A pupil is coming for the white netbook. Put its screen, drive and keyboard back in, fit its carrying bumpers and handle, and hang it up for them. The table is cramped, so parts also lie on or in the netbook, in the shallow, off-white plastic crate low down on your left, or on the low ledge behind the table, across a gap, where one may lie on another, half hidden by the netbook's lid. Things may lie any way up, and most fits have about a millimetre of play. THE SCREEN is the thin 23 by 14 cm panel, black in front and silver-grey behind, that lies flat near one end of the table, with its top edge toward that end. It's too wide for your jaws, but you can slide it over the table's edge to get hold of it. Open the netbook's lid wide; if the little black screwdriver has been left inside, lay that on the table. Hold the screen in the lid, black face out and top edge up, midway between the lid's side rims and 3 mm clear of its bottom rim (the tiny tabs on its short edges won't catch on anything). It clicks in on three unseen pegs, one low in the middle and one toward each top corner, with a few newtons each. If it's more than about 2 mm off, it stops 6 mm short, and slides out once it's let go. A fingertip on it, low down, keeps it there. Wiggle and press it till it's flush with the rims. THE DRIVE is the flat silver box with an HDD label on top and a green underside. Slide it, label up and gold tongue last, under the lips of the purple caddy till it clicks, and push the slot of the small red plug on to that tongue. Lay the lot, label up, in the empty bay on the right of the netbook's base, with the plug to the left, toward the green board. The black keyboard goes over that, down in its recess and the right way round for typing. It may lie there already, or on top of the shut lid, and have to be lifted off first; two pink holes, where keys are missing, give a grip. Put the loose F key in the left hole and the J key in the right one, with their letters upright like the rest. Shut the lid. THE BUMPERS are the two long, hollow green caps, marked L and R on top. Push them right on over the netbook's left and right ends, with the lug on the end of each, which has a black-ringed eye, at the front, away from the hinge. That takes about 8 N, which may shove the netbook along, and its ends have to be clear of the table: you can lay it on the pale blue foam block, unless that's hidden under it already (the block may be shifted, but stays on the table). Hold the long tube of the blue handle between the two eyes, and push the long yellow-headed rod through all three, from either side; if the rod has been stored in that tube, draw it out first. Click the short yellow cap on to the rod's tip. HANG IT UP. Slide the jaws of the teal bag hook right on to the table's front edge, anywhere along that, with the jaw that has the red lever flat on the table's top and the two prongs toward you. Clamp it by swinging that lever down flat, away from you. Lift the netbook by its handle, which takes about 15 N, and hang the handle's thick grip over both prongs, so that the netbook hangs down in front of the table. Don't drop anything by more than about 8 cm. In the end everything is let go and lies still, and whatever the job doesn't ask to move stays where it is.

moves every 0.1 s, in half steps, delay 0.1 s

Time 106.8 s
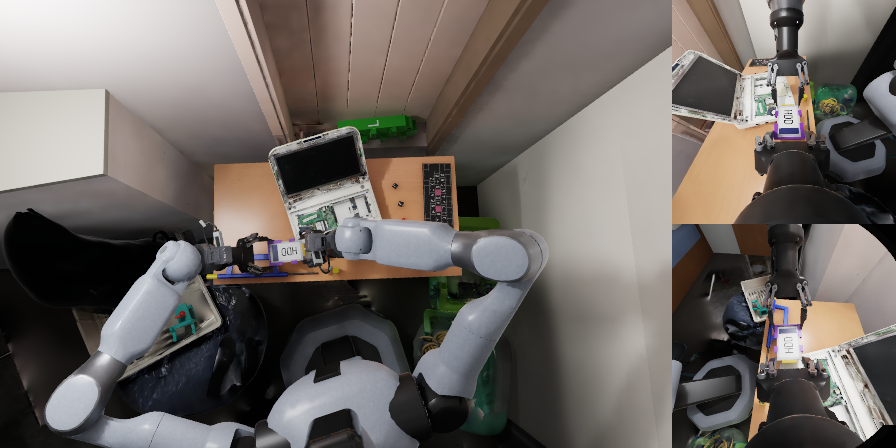C583 R473822271450586499490495599059e581701260 L456821270565575511511506401071e372729185

R488496498499500504490 L510492500
R486492498 L510492500
R484490497e490492498 L513490498
R484490497e488490498 L513490498
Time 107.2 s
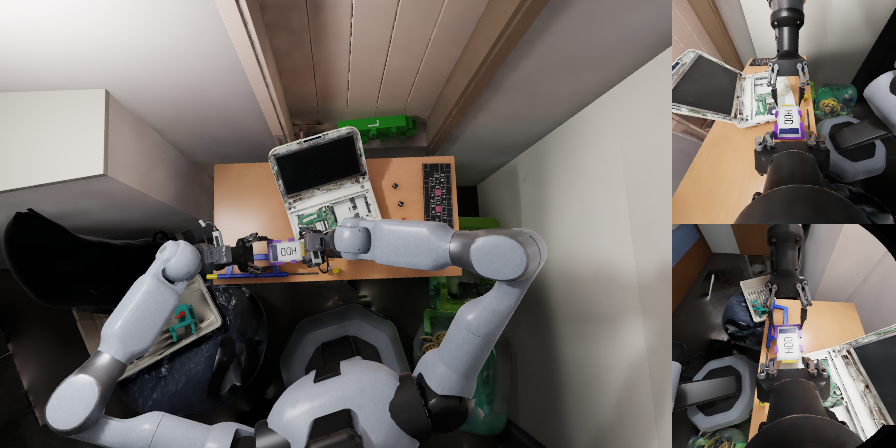C583 R473822271450586499491495599059e581701261 L456821270565575511511505401071e372729185

R486490498 L510492500
R488490498 L508494499
R490492498 L504496499502502498490
R492492499 L503498496
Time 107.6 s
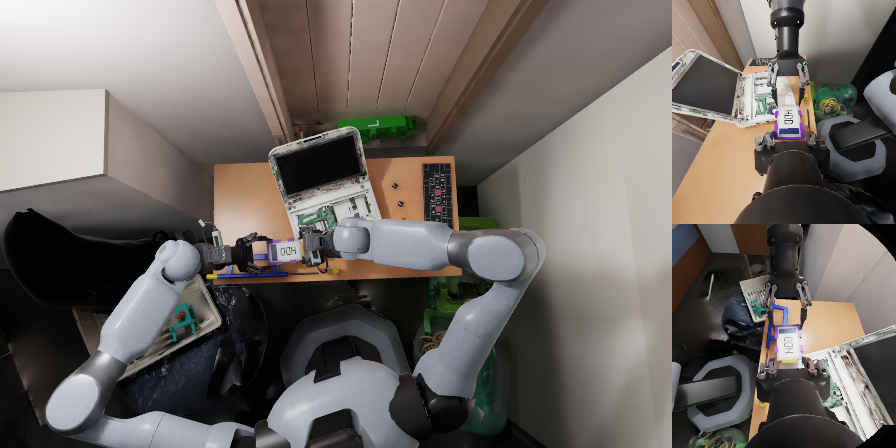C583 R472822272450586499491495599059e580701261 L456821270565575512511506401072e372729185

R496494499 L505498497
R500496498500498500490 L505498497
R502498498 L505498497
R504500499 L505498497
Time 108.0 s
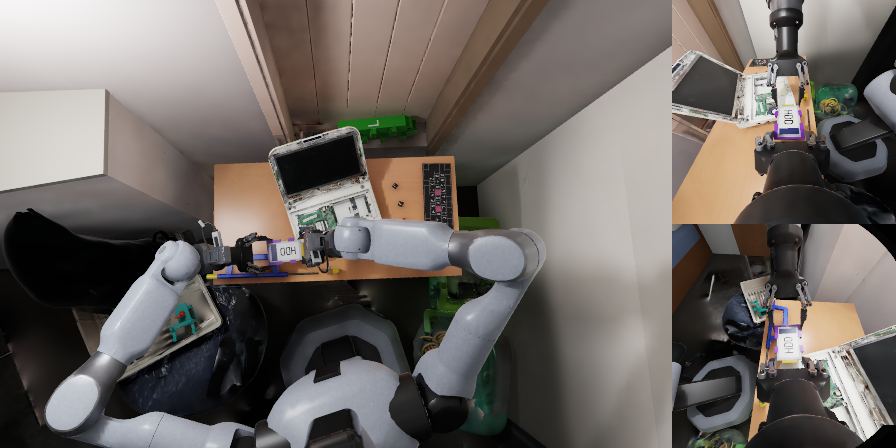C583 R473822272449586499490495599059e580700260 L456821270566575512511506401072e372729185

L503500496
Re494492497
Re494492497
hold
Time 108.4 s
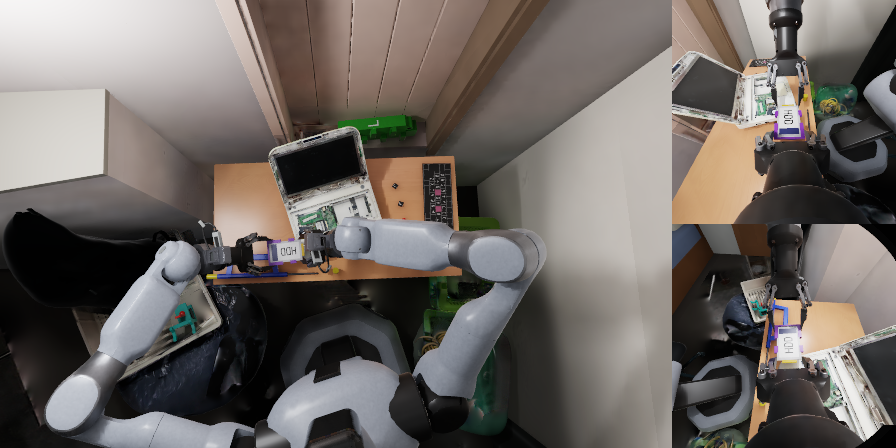C583 R473822272449586499490495599059e580700260 L456821270566574512511506401072e372729185

hold
hold
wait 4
R500500500500500500515
R500500500500500500515
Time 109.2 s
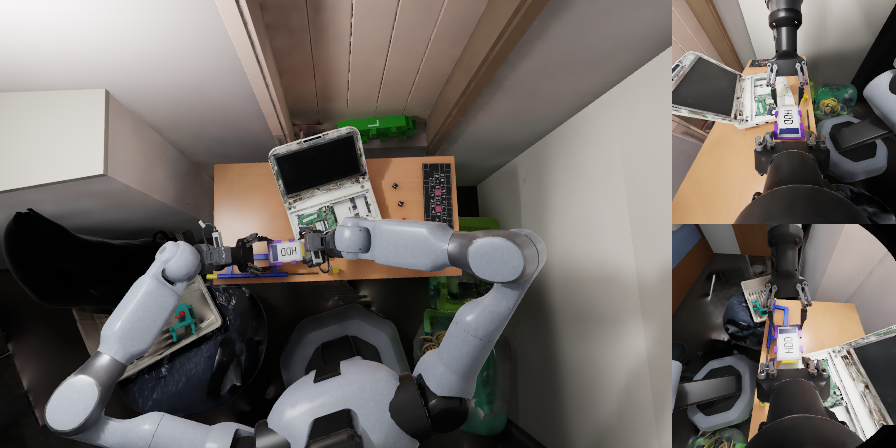C583 R473822271449586499490495599060e579699260 L456821270566574512510506401072e372729185

R500500500500500500514
R500500500500500498505 L495500505
L495500505
L497500506
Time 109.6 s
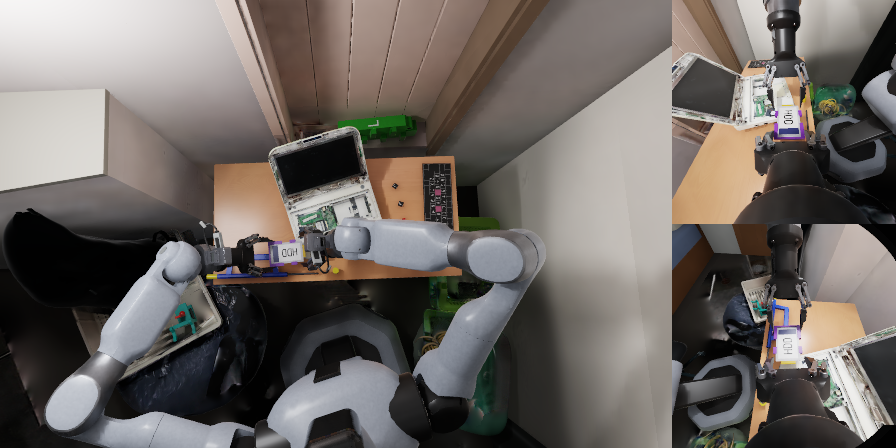C583 R473822271450586499489495599074e579699260 L456821269566574511510506401072e372729185

hold
hold
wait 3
R510480502
R522460502
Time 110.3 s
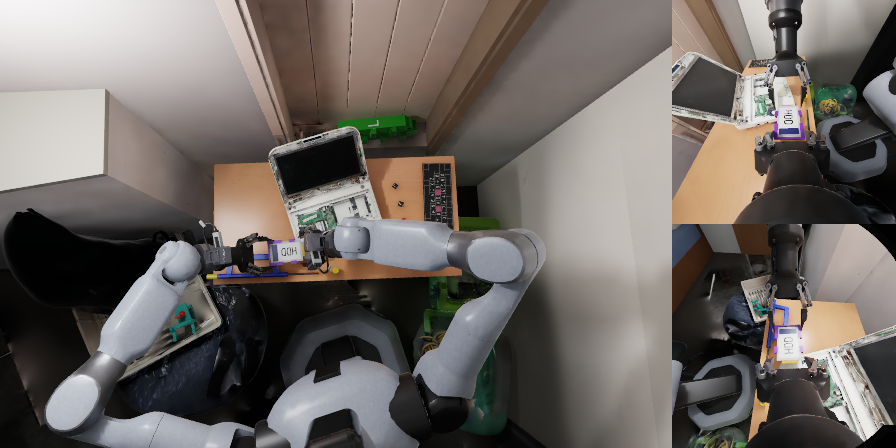C583 R473821271450587499490495599074e582698258 L456821270566574511510506401072e372729185

R565460511500496500500
R604472518498492500500
R627494530496494499500
R628510534498494500500
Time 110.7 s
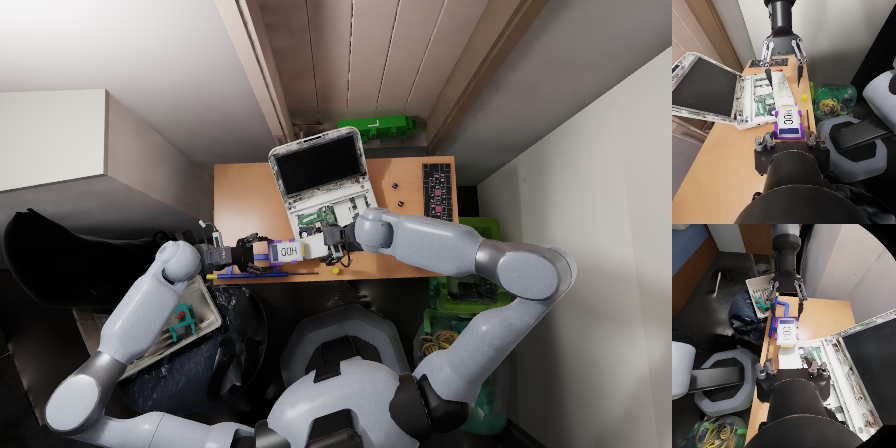C583 R488815274450587496485496599074e593697251 L456821270566574511510506401072e372729185

R633520539498494500494
R631518539498494500494e587546452
R633518541498496500492e583552453
R629516540498496502495
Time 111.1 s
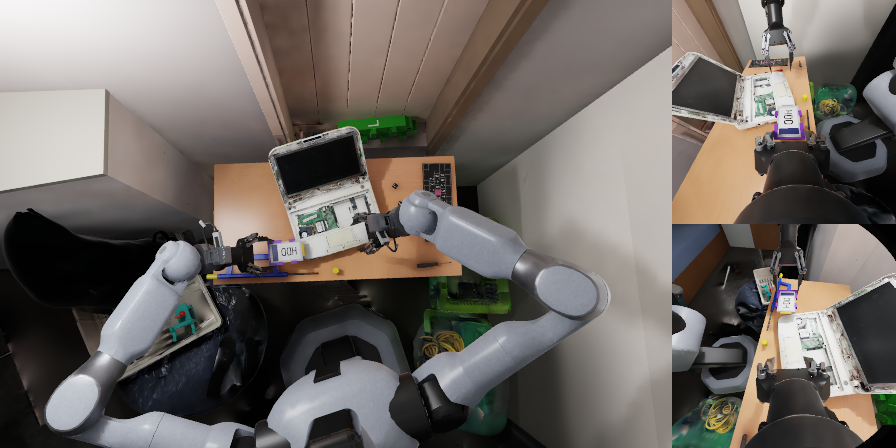C583 R515818281451587492479498598069e610703242 L456821270566574511510506401072e372729185

R631516541498494502500
R633518543498494500500
R635520543498494500500
R633520541498494500500e534546479
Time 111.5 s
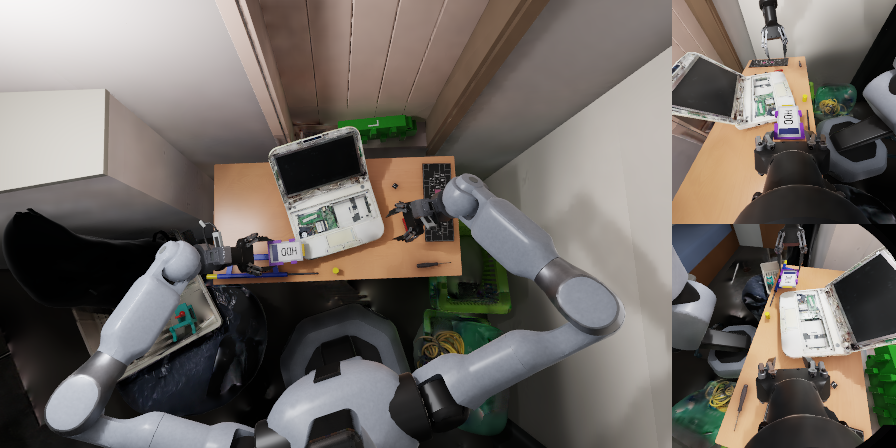C583 R544822289451586486472500596065e620712235 L456821270566574511510506401072e372729185

R594546530e518544499
R550572519500500500500
R520564503
R510544500
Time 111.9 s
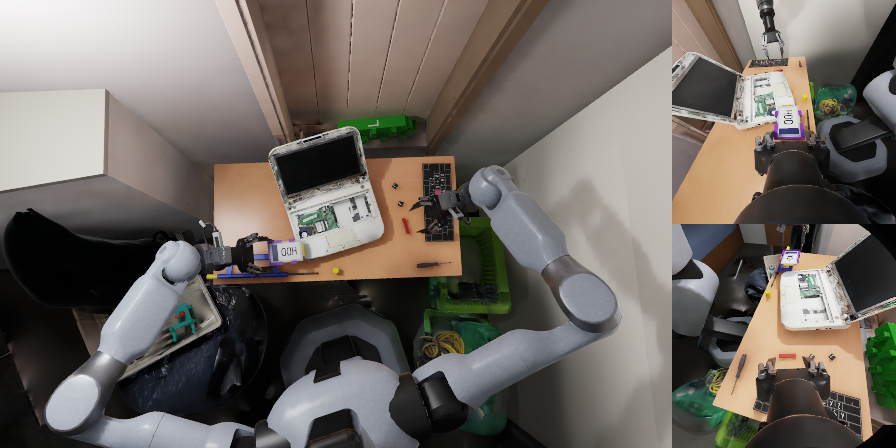C583 R557832293451586485471500596065e623717235 L456821270566574511510506401072e372729185

R502518500
R502508498
hold
hold
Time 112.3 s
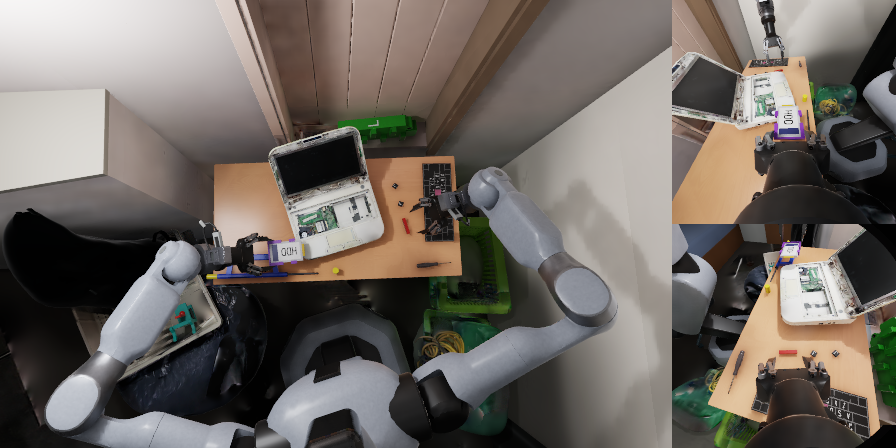C583 R557835293452586485471500596065e621718237 L456821270566574511510506401072e372729185

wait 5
R489506496
R479514492500498500500
R476524486
R476528486
R484522489
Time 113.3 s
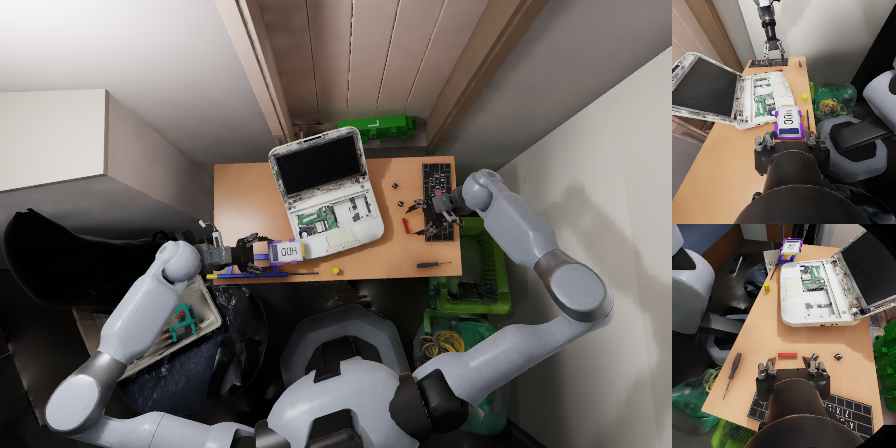C583 R554838293452586485470500595065e620718239 L456821270566574511510506401072e372729185

R491512492
R496506497
hold
R498500500500498500460
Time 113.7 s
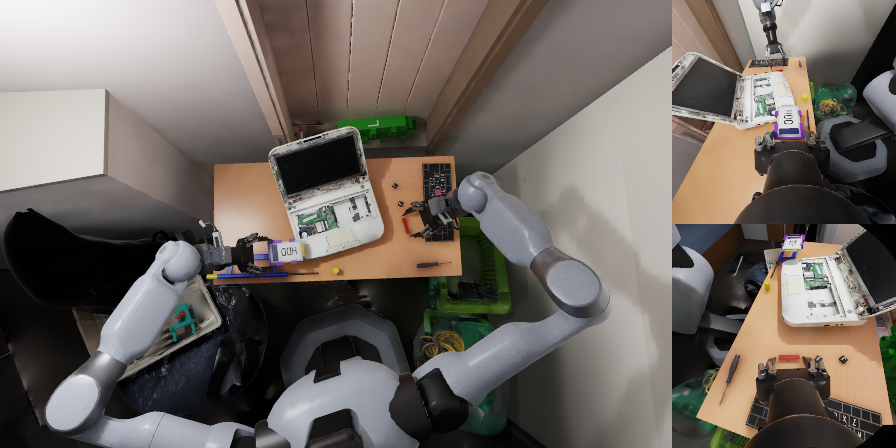C583 R553841291452586485470500595065e619719241 L456821270566574511510506401072e372729185

R498498500500500500460
R500498500500500500460
R500500498500500500460
R500500498498500500460
